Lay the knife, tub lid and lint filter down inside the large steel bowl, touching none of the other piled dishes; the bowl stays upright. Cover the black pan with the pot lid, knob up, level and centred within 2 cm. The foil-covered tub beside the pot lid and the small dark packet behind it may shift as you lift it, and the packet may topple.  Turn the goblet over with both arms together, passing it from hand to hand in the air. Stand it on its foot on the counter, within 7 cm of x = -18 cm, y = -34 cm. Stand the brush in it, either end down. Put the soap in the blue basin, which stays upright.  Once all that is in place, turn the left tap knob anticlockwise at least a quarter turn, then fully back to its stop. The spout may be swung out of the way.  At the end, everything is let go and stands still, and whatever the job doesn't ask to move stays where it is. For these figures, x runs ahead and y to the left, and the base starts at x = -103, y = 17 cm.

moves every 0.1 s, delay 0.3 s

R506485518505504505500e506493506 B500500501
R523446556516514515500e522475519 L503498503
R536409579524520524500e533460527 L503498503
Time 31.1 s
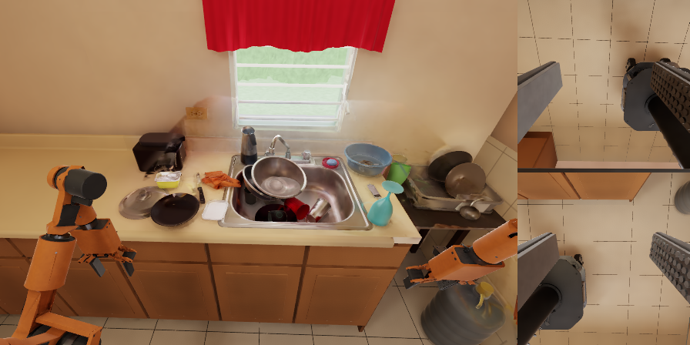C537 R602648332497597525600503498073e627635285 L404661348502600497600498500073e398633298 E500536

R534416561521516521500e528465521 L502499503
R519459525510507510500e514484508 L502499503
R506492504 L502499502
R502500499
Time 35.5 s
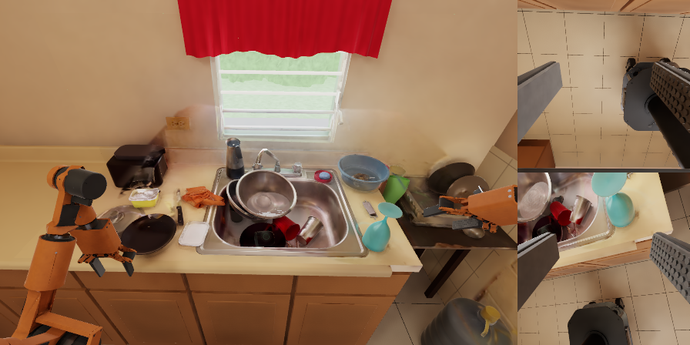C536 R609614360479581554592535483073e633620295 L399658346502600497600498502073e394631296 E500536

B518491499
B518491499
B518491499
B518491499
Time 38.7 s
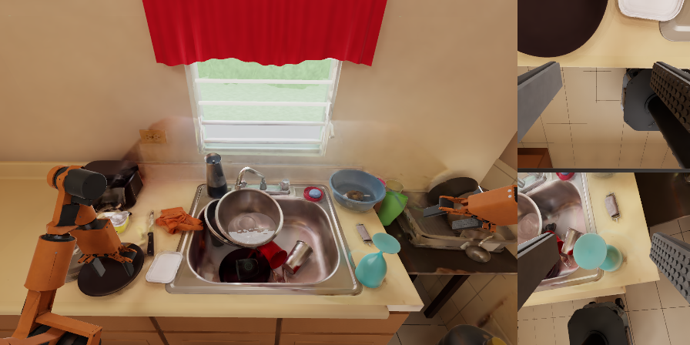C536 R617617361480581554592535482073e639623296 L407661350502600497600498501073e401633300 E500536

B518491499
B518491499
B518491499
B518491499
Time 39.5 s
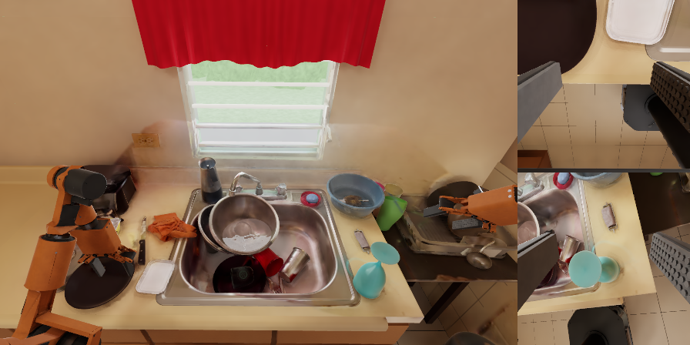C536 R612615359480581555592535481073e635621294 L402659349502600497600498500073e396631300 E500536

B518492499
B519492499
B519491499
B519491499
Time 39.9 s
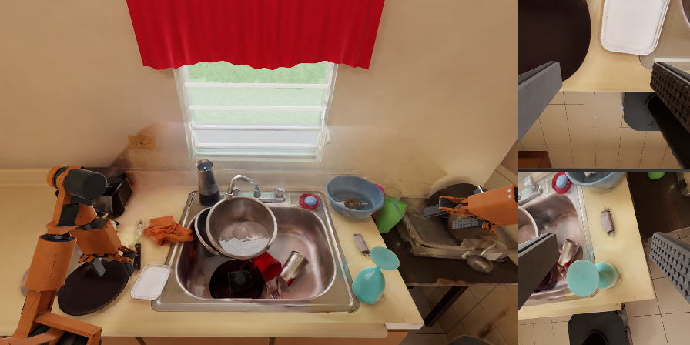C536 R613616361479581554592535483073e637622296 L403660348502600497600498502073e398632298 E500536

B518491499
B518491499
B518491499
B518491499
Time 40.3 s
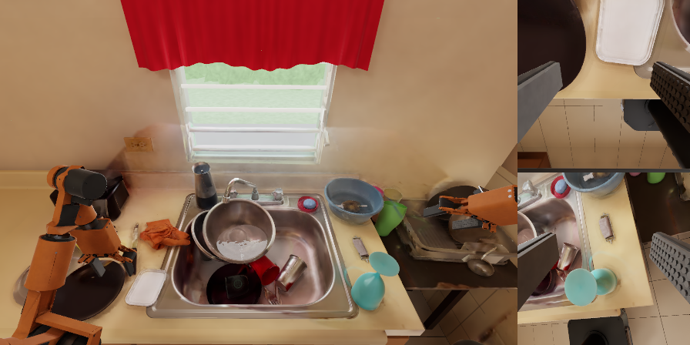C536 R614617360479581554592535483073e637623295 L404661348502600497600498501073e399633298 E500536

B518491499
B518491499
B518491499
B514493499
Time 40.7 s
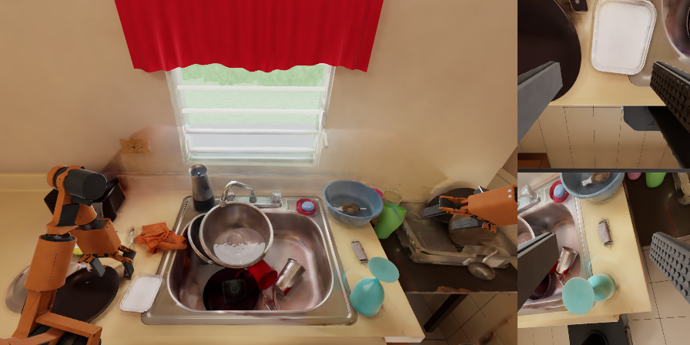C536 R613615359480581554592535482073e636622294 L403660347502600497600498501073e397632297 E500536

B509496499
B505497499
hold
hold
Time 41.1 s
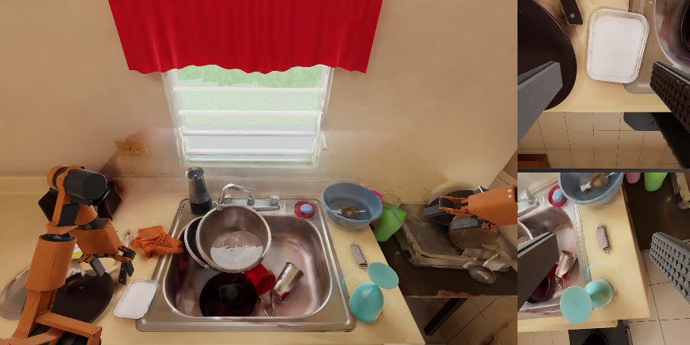C536 R613616357480581554592535482073e635622292 L403660346502600497600498501073e397633297 E500536

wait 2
L510520500500502500500e508510490
L533561497501506501500e527529466
L549589489502510502500e542540445
L541573486501509501500e536531451
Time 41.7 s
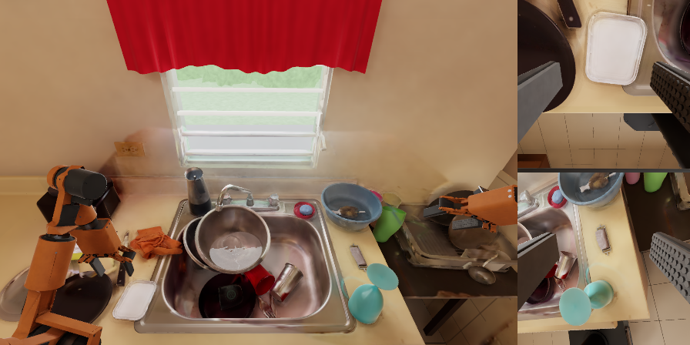C537 R615619358479581554592535483073e638626294 L406664347502600498600498501073e402638294 E500536

L519533491500504500500e516513477
L504507498
hold
hold
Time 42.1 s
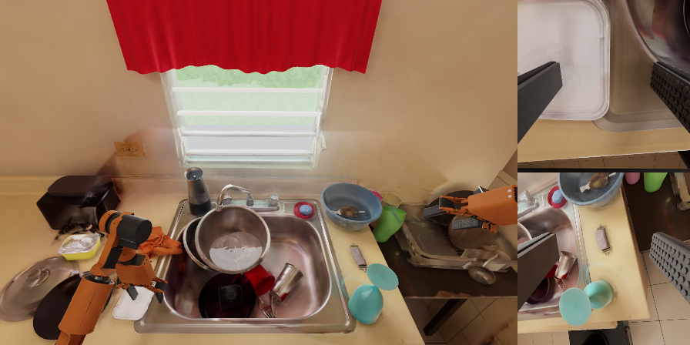C537 R615619358479581554592535483073e638626294 L421692343500600499599500489073e414648279 E500536

hold
L500500500500500500460
L500499500500500500460
L500500500500500500460
L500500500500500500460
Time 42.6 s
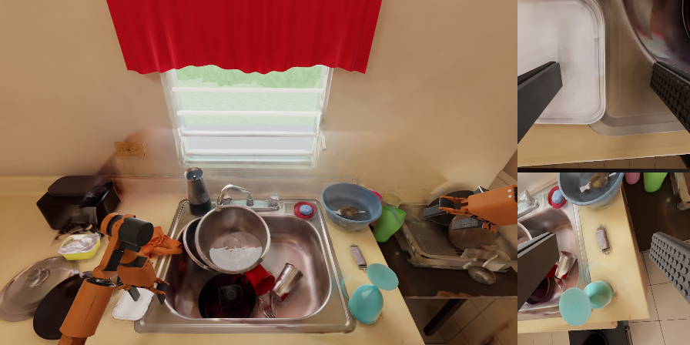C537 R615619358479581554592535483073e638626294 L422693343500600499599500489073e414649278 E500536

L501500500500500500475
L500500500500500500489
hold
hold
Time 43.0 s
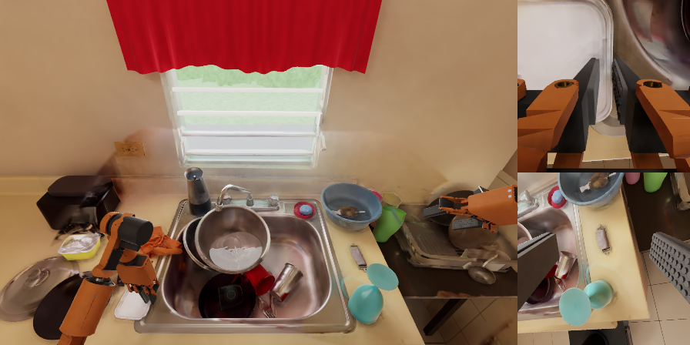C537 R615619358479581554592535483073e638626294 L422692344500600500599500489006e414649278 E500536

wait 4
L507492499
L513485498
L516474502e505492515
L516465506e505487523
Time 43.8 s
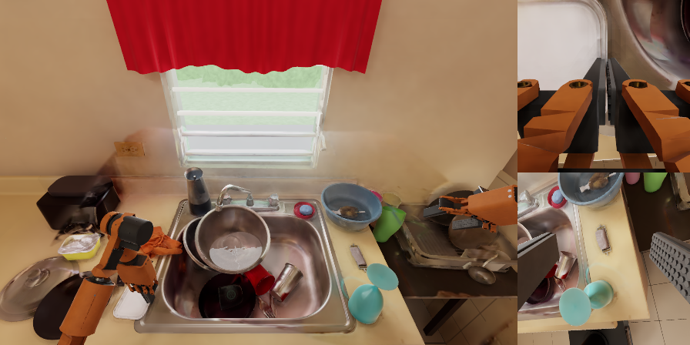C537 R615619358479581554592535483073e638626294 L422692344500600500599500489002e414649278 E500536

L511462514
L506463520
L505462523
L505462523
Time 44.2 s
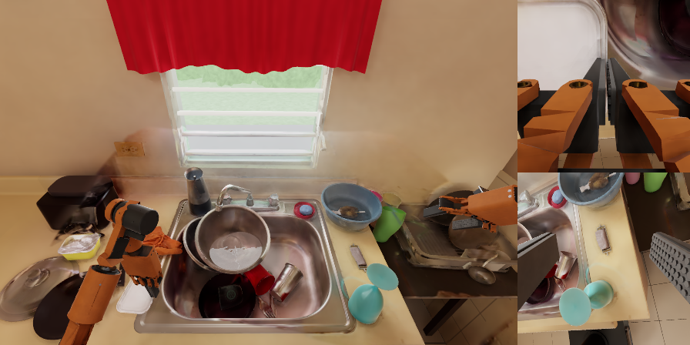C537 R615619358479581554592535483073e638626294 L428681344500600499599500489002e417644285 E500536

L503477514e495484520
L501493504e492496507
hold
hold
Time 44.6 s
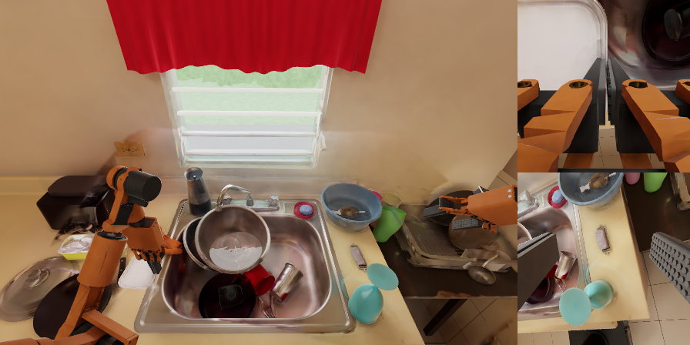C537 R615619358479581554592535483073e638626294 L430665353500600500599500489002e420635297 E500536

hold
hold
hold
L505502505501502500499e502500500
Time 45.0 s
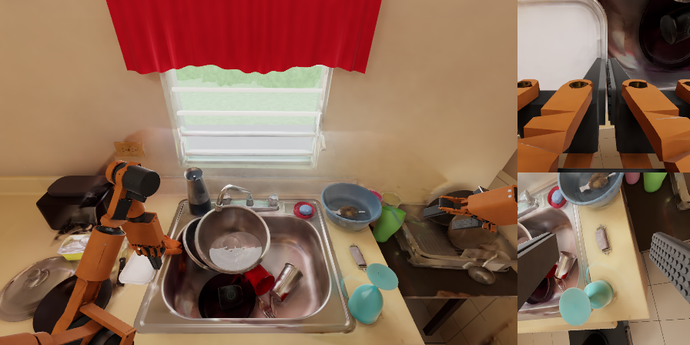C537 R615619358479581554592535483073e638626294 L430664354500600500599500489002e419634299 E500536

L522506518504510500499e508498502
L542511534507519500499e515495504
L560514545510527501499e521492506
L572515548513532502499e524490506
L579513547514534502499e526489506
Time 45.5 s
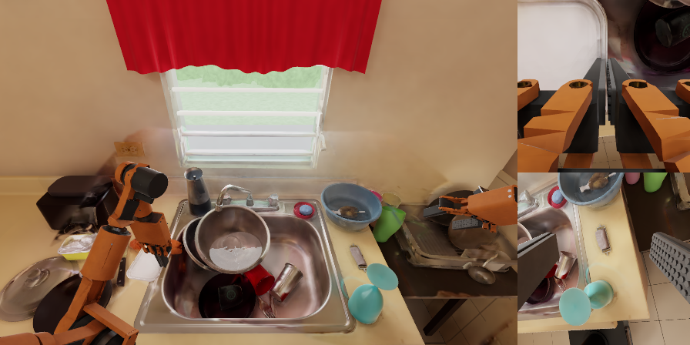C537 R615619358479581554592535483073e638626294 L436667359500600503598501478002e421633300 E500536

L578511542514533503499e526488506
L570508535514530504499e523489505
L556505525511523503499e518491503
L534502514507514502499e511494502
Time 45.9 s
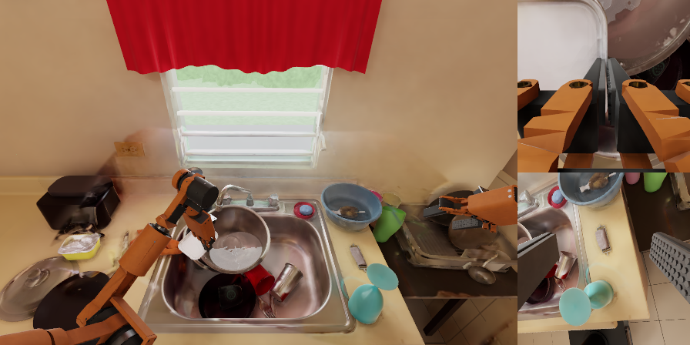C537 R615619358479581554592535483073e638626294 L466673379503598521577511437002e430629302 E500536

L513501505503505501499e504498501
L502501501
hold
hold
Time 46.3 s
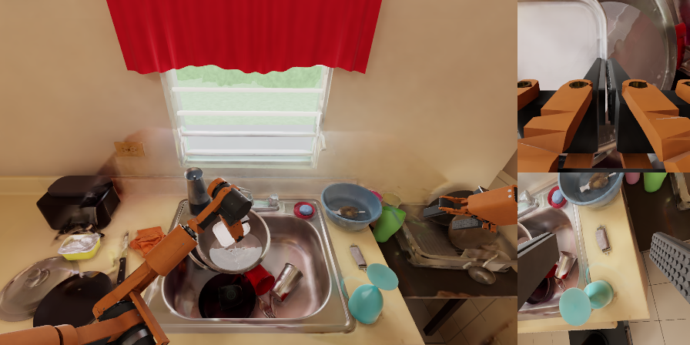C537 R615619358479581554592535483073e638626294 L486675388507594533555523420002e437626303 E500536

hold
L502505503e501499501
L506520508e501498502
L508537514e502496503
L507548516e503495503
L505550514e504495504
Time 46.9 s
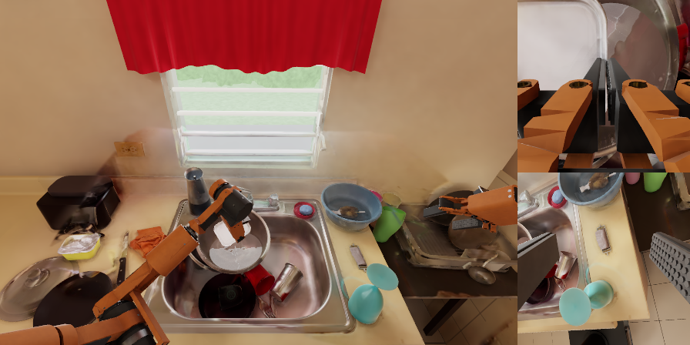C537 R615619358479581554592535483073e638626294 L486676388507594533555524420002e437626304 E500536

L502543511e503495503
L500528506e502496503
L500511502e501498501
L500502500
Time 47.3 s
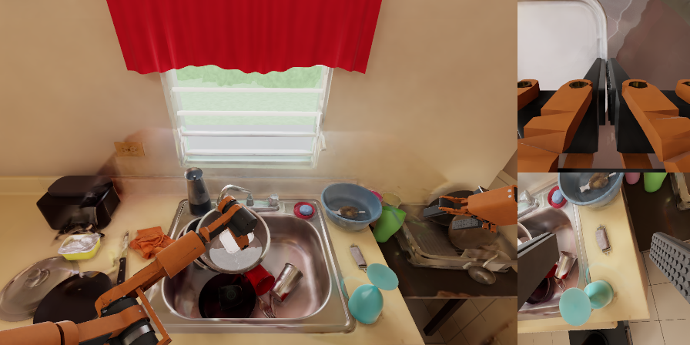C537 R615619358479581554592535483073e638626294 L488694394507594533555524420002e438624305 E500536

hold
hold
hold
L500500500500500500540
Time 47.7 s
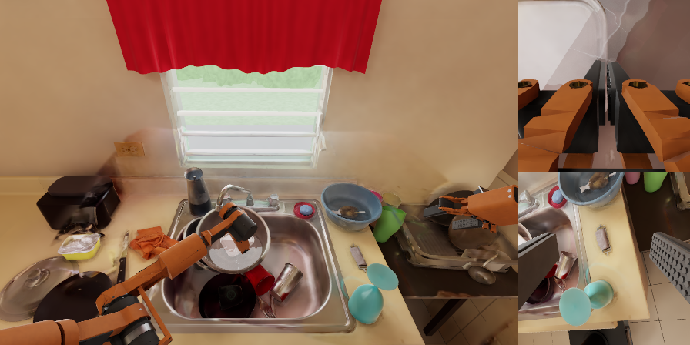C537 R615619358479581554592535483073e638626294 L489701396507594533555524420002e438624305 E500536

L500500500500500500540
L500500500500500500534
L500501500500500500514e494497505
L499488496e488499506
L497475493
